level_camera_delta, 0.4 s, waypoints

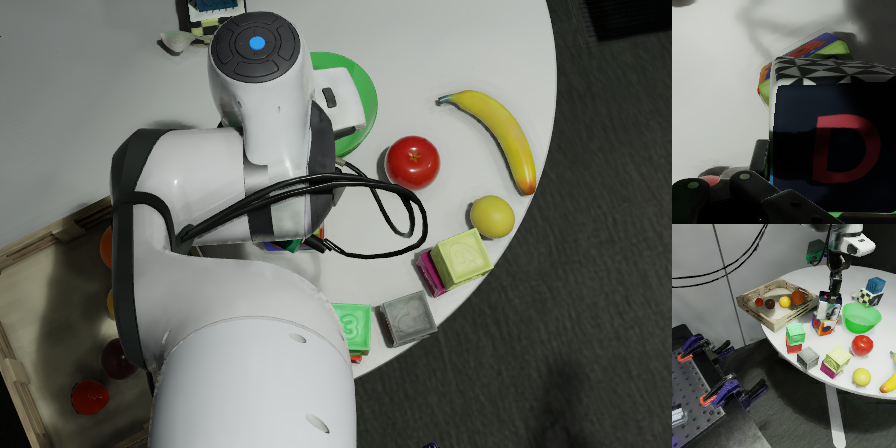R -65 912 303, 0 100 1, -89 -1 46, 88. Camera 1070, 0 96 27, 100 0 0

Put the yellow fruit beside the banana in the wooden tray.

R550450500498500499501
